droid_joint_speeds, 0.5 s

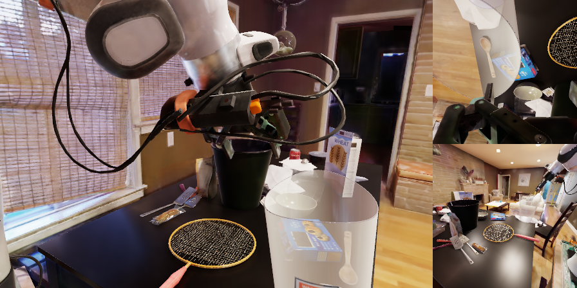R joints 1 -38 -44 -143 -5 140 -55, 391 -315 401, 54 0 -84, -25 96 -16, 89. Camera 1 -597 529, 70 68 -22, 70 -72 1

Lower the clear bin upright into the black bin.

[-0.01, 0.01, 0.01, 0.00, 0.02, 0.00, -0.01, 0.00]
